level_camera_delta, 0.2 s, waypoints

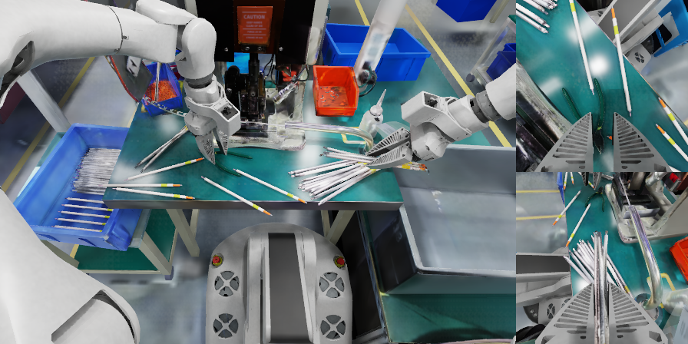R 286 558 446, -50 85 18, 20 -9 97, 22. L -111 603 499, 3 100 0, -67 2 -74, 33. Camera 660, 0 81 59, 100 0 0

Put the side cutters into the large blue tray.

R536503496499508501478 L501520501500506504496
